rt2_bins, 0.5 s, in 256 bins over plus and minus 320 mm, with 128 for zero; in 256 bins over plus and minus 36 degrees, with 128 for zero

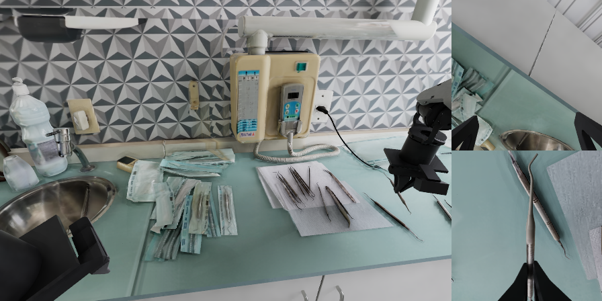R 601 -361 61, 12 -4 -99, 30 95 0, 5. L 306 251 125, 36 -5 -93, -62 73 -28, 89. Base. Camera 150 59 394, 89 1 -45, 0 -100 -1

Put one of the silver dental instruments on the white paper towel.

0 131 166 123 128 127 185 255 128 128 128 128 128 128 2 128 128 128
